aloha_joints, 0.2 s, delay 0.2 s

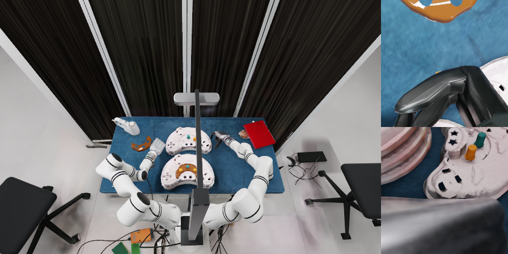R joints 48 -95 37 -47 23 -7 -92, 534 -160 47, -19 65 -74, 97 22 -5, 71, tips -19 83 132, -29 140 144, -35 81 101, -52 80 94, -58 82 63. L joints -51 -82 1 -92 45 62 63, 460 227 66, 21 7 -98, 82 -55 13, 16, tips 7 95 118, 24 110 143, 29 81 93, 42 77 76, 60 72 74. Camera -174 23 1278, 56 -1 -83, 1 -100 2
[-0.890, -1.439, 0.022, -1.611, 0.790, 1.075, 1.091, 0.16, 0.007, 0.095, 0.118, 0.024, 0.110, 0.143, 0.029, 0.081, 0.093, 0.042, 0.077, 0.076, 0.060, 0.072, 0.074, 0.840, -1.660, 0.640, -0.821, 0.400, -0.117, -1.603, 0.70, -0.019, 0.083, 0.132, -0.029, 0.140, 0.144, -0.035, 0.081, 0.101, -0.052, 0.080, 0.094, -0.058, 0.082, 0.063]

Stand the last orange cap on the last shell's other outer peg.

[-0.971, -1.408, -0.112, -1.579, 0.638, 0.896, 0.921, 0.00, 0.008, 0.094, 0.118, 0.024, 0.110, 0.143, 0.029, 0.081, 0.092, 0.042, 0.077, 0.076, 0.060, 0.072, 0.074, 0.831, -1.737, 0.640, -0.664, 0.277, -0.206, -1.567, 0.79, -0.019, 0.083, 0.132, -0.029, 0.140, 0.144, -0.035, 0.081, 0.101, -0.052, 0.080, 0.094, -0.058, 0.082, 0.063]
